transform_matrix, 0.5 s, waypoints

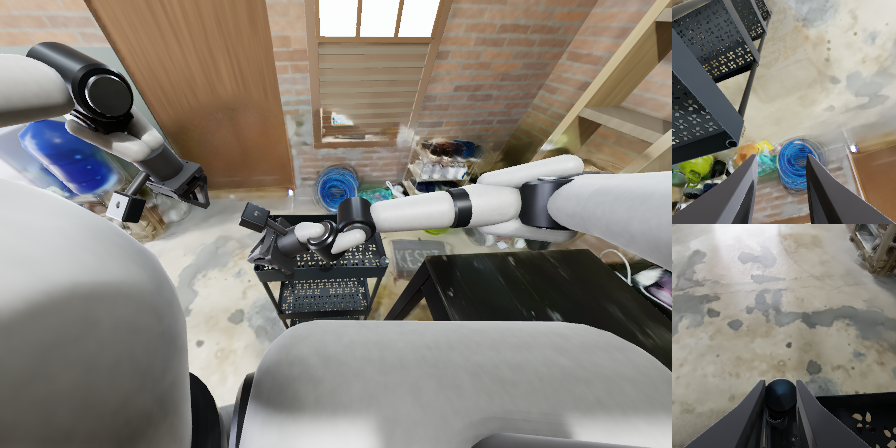R 316 233 954, 1 87 -50, 100 -1 1, 18. L 404 356 1032, 19 -7 -98, 36 93 0, 30. Base. Camera 64 61 1326, 69 -1 -73, 0 -100 2
right matrix: -0.008 1.000 0.011 0.316 0.502 -0.005 0.865 0.233 0.865 0.013 -0.501 0.954; gripper: 0.018
left matrix: -0.912 0.363 0.194 0.404 0.355 0.932 -0.074 0.356 -0.207 0.001 -0.978 1.032; gripper: 0.030
base: 0.000 0.000 0.000

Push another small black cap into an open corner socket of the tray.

right matrix: -0.008 1.000 0.012 0.317 0.504 -0.007 0.864 0.232 0.864 0.013 -0.504 0.949; gripper: 0.000
left matrix: -0.912 0.362 0.194 0.404 0.355 0.932 -0.074 0.356 -0.207 0.001 -0.978 1.032; gripper: 0.032
